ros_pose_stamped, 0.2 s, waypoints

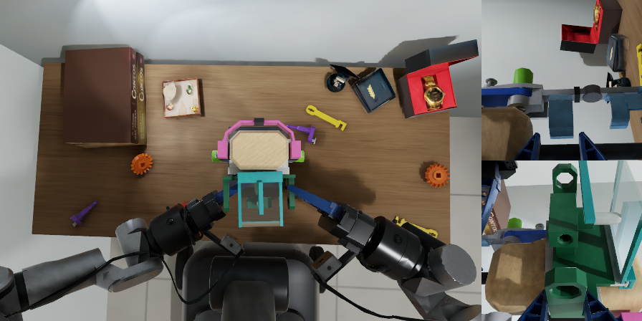R 278 -69 265, 49 87 2, 0 -2 100, 24. L 294 8 157, 52 -85 1, 1 0 -100, 27. Camera 292 5 858, 6 4 -100, 1 -100 -4
right_pose: {position: {x: 0.2785, y: -0.0689, z: 0.2654}, orientation: {x: 0.180, y: 0.678, z: 0.690, w: 0.180}}
right_gripper: {position: 0.0240}
left_pose: {position: {x: 0.2940, y: 0.0077, z: 0.1574}, orientation: {x: -0.189, y: 0.679, z: -0.682, w: 0.193}}
left_gripper: {position: 0.0267}

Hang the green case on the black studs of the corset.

right_pose: {position: {x: 0.2776, y: -0.0696, z: 0.2576}, orientation: {x: 0.183, y: 0.683, z: 0.684, w: 0.179}}
right_gripper: {position: 0.0102}
left_pose: {position: {x: 0.2942, y: 0.0074, z: 0.1574}, orientation: {x: -0.190, y: 0.680, z: -0.682, w: 0.192}}
left_gripper: {position: 0.0266}
